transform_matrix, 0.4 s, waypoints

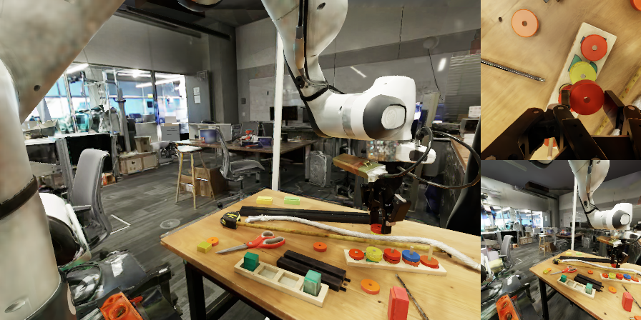R 664 -100 105, -1 0 -100, 52 85 0, 36. Camera 65 -299 395, 62 76 -21, 77 -64 -3
matrix: -0.852 0.523 -0.011 0.664 0.523 0.852 0.001 -0.100 0.010 -0.005 -1.000 0.105; gripper: 0.036

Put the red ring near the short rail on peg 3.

matrix: -0.849 0.528 -0.003 0.688 0.528 0.849 -0.001 -0.122 0.002 -0.003 -1.000 0.092; gripper: 0.000
